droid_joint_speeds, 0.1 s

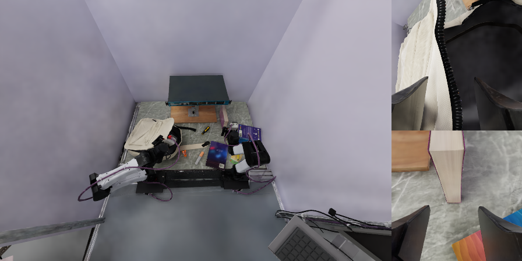R joints 7 87 14 60 8 2, 362 -283 85, 97 -2 -23, -2 -100 0, 61. L joints -59 35 30 -29 -50 14, 210 218 194, 93 -6 -35, -28 -74 -61, 56. Camera -180 12 975, 51 -3 -86, -2 -100 3

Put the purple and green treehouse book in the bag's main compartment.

[-0.01, 0.16, 0.05, 0.14, -0.03, -0.01, 0.30, 0.00, 0.00, 0.00, 0.00, 0.00, 0.00, 0.37]
